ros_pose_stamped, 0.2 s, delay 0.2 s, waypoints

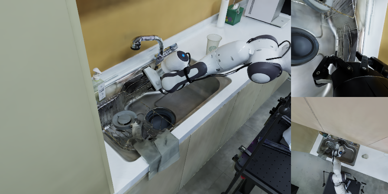R 810 283 275, 62 16 -77, 78 -2 62, 76. Camera 46 1047 1169, 52 -52 -68, -71 -71 0
pose: {position: {x: 0.8100, y: 0.2825, z: 0.2751}, orientation: {x: 0.655, y: 0.676, z: 0.287, w: 0.178}}
gripper: {position: 0.0763}

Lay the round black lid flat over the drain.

pose: {position: {x: 0.8090, y: 0.2799, z: 0.2752}, orientation: {x: 0.658, y: 0.674, z: 0.285, w: 0.180}}
gripper: {position: 0.0759}
